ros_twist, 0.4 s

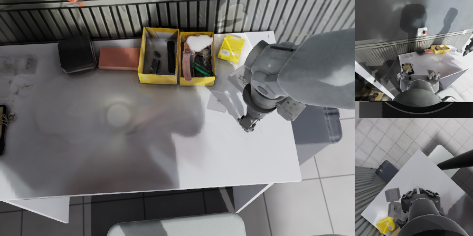R 419 -206 21, 1 0 -100, -70 71 -1, 15. L 297 449 200, 75 -32 -58, -38 -93 2, 89. Camera 112 4 915, 36 -3 -93, -9 -100 0

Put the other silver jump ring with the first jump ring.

right_twist: {linear: {x: -0.002, y: -0.002, z: -0.014}, angular: {x: 0.00, y: 0.00, z: 0.00}}
right_gripper: {position: 0.015}
left_twist: {linear: {x: 0.000, y: 0.000, z: 0.000}, angular: {x: 0.00, y: 0.00, z: 0.00}}
left_gripper: {position: 0.089}
